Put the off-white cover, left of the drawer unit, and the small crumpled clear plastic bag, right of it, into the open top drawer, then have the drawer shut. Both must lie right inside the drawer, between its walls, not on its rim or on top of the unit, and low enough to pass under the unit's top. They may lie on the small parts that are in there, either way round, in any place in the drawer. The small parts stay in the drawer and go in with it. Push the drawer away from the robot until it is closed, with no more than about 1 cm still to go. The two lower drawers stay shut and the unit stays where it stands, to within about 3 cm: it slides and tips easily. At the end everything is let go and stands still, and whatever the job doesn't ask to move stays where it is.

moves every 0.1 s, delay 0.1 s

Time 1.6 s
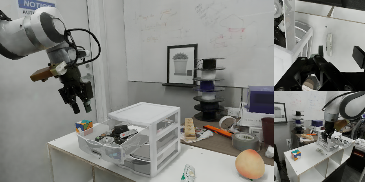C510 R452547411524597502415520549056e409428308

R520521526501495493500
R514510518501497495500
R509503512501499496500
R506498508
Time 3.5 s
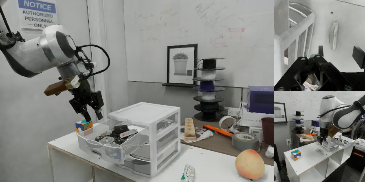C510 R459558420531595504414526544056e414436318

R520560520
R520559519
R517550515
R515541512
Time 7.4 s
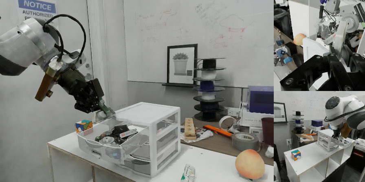C510 R475542386568569474443572540020e404427309

R502520482
R501518490
R501513495
R500508497
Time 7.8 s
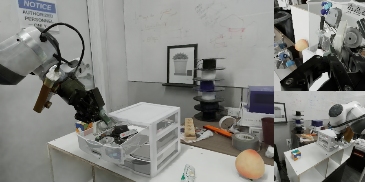C510 R476547381569567473445573540020e404427309

R499505498
R499503498
R499503498
R499503498
R499503498
R500502498
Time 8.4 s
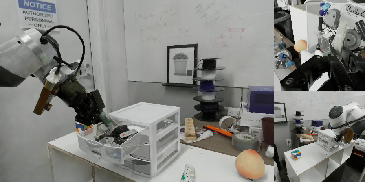C510 R476548380569567473444573539020e405427310

hold
hold
hold
hold
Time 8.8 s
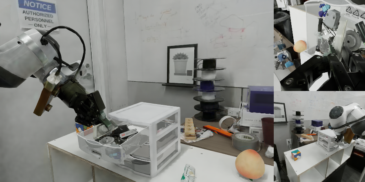C510 R477549380569567473444573540020e405427310

hold
hold
hold
hold
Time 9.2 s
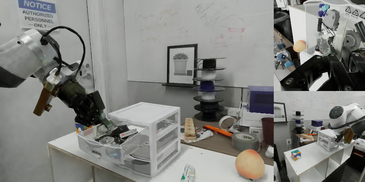C510 R476549380569567473444573539019e405427310

hold
R500499500500500500514
R499499500500500500513
R499499500500500500513
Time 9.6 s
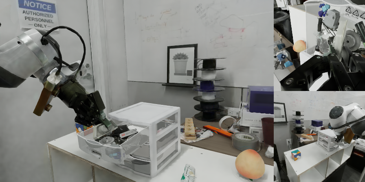C510 R476549380569567473444573539026e405427310

R499499500500500500506
R491490503
R482481507
R492469507501499504500
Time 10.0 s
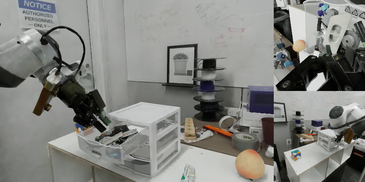C510 R475548381569568474443573539032e405427308

R504459504502500508500
R533465496504499515500
R557475489506499521500
R573486485507498524500
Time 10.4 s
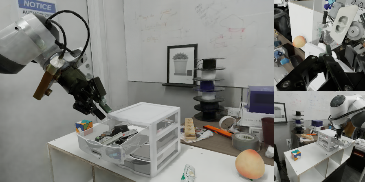C510 R480538382562575477435565539032e405424303

R580493485508497525500
R579496489508497525500
R576498494508496525500
R576506499508496525500
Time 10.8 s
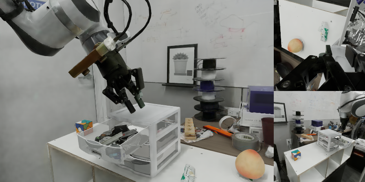C510 R502535375544589484421546540032e412424299

R578514503508496525500
R569533506508496524500
R558549508507496524500
R538558512506496522500
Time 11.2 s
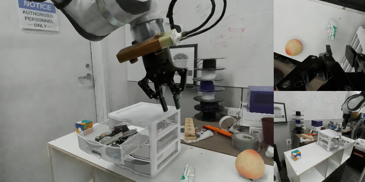C510 R524536370522597493411523540032e425431301

R524560515505497520500
R513549517504498516500
R506537516504499512500
R502521515503500508500
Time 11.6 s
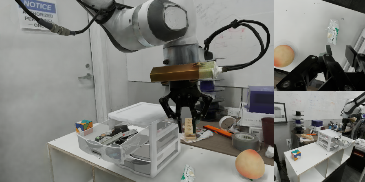C510 R533552370506600498407506537032e438442304

R500510512502500506500
R498504510501501505500
R497502509501501504500
R496503508501501504500
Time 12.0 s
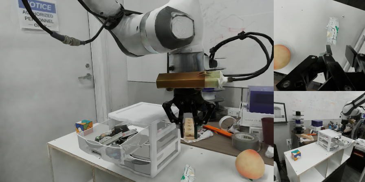C510 R534555371503600499407503536032e441446306

R496505507501501504500
R497505506501501503500
R499504504
R500503502
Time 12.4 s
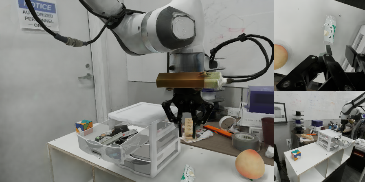C510 R533556373500600500407500537032e442447306

hold
hold
hold
hold
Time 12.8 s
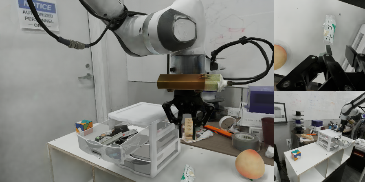C510 R533556373499600500407499537032e443447306

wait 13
R499512499500501500524
R499525498500502500524
R499544498500504500522
R502560499501506499513
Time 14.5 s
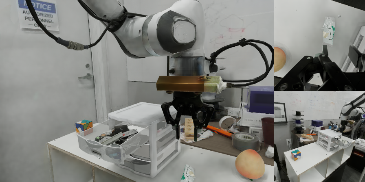C510 R532559372498600499407499537048e443448307

R504566502501506499500
R505565503501505498500
R506556505501504498500
R506546506501503498500
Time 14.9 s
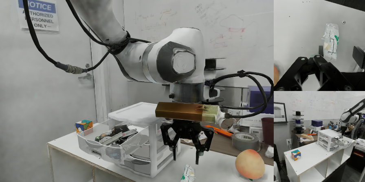C510 R531578370498600499408499540057e446454309

R506534507501502498500
R507526508501502498500
R508517508501502498500
R509511508501502498500
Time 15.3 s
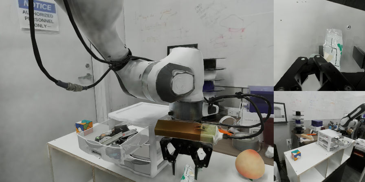C510 R530585370498600499408498540057e448458311

R509508508501502498500
R509507507501502498500
R509507507501502498500
R508507507501502498500
